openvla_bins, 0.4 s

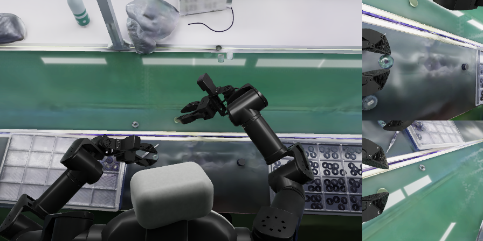R -1 -21 1261, -74 21 64, 36 -67 65, 44. L -105 143 1230, 70 24 67, -1 95 -32, 27. Camera 1245, -1 -37 -93

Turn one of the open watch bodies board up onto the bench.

124 129 154 170 175 82 125 126 141 151 120 86 142 43
